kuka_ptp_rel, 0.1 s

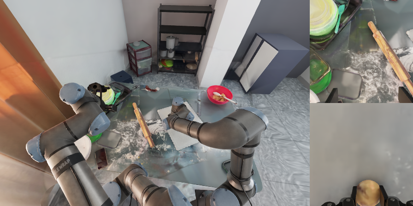R joints -57 -116 -107 -47 90 80, 558 -83 19, 0 0 -100, -74 -67 0, 36. L joints -44 -54 -110 -86 71 42, 373 350 426, 47 2 -88, 1 -100 -1, 87. Camera -71 48 992, 67 4 -74, 5 -100 0

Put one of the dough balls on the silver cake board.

R: PTP_REL {A1 0.03, A2 -0.05, A3 -0.05, A4 0.04, A5 0.01, A6 0.02}
R: GRIP(47.9)
